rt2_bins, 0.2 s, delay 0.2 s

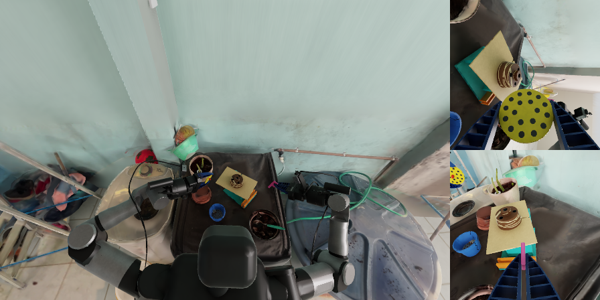R 443 -293 238, 52 76 -40, 78 -61 -13, 4. L 453 64 268, 54 -76 -36, 14 -34 93, 61. Camera -51 -15 1063, 67 0 -75, 2 -100 1

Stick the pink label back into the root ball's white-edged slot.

0 128 128 129 127 126 129 255 128 128 128 128 128 128 205
